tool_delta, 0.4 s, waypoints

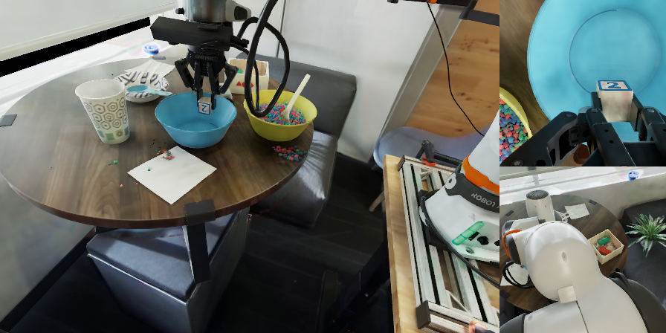R -74 289 550, 1 100 -6, -97 2 22, 29. Camera 359, 6 65 76, 100 -9 0

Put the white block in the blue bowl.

R498510526498499503471
